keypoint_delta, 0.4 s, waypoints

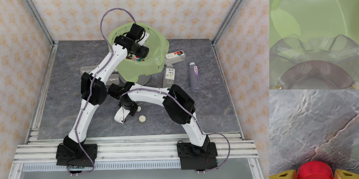R -13 933 362, 2 100 0, -86 2 50, 30. L 51 771 672, 32 78 54, 85 1 -53, 52. Camera 947, 2 88 48, 100 -2 0

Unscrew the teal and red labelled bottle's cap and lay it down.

R501499499475500514526500484 L498500500466500522533501479
